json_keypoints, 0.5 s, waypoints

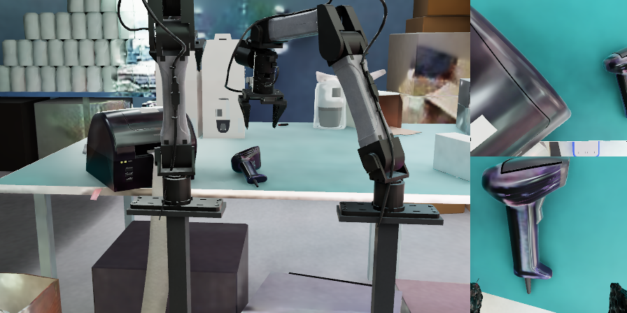R 311 65 153, 14 8 -99, 30 -95 -3, 75. L 277 273 307, 45 -2 -89, -1 -100 2, 94. Camera -1106 -31 369, 97 11 -21, 12 -99 -1
{"right": {"points": [294.2, 55.6, 271.6, 297.0, 110.0, 154.7, 325.2, 19.7, 151.7]}, "left": {"points": [222.7, 275.5, 413.7, 276.7, 216.3, 307.8, 277.6, 330.3, 305.9]}}

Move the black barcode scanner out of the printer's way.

{"right": {"points": [292.1, 83.4, 250.6, 292.5, 132.0, 131.2, 318.5, 41.5, 131.5]}, "left": {"points": [222.7, 275.5, 413.9, 276.8, 216.3, 308.0, 277.8, 330.3, 306.2]}}
